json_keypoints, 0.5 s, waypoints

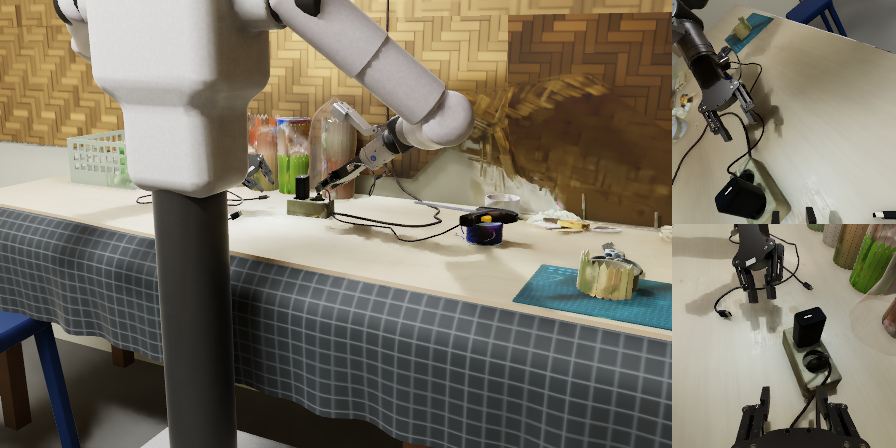R 443 -45 90, 19 80 -57, 97 -24 0, 47. L 440 131 81, -7 -80 -59, -74 44 -51, 27. Camera -920 -738 408, 87 43 -26, 44 -90 0
{"right": {"points": [419.4, -140.4, 158.7, 410.2, -36.7, 90.2, 475.1, -52.6, 90.1]}, "left": {"points": [447.6, 227.1, 151.6, 422.5, 140.9, 68.5, 457.1, 120.4, 92.6]}}

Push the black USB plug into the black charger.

{"right": {"points": [419.3, -140.3, 158.5, 409.5, -36.5, 90.1, 475.6, -52.6, 90.0]}, "left": {"points": [413.8, 222.7, 171.6, 402.2, 163.2, 65.4, 418.1, 129.4, 92.7]}}
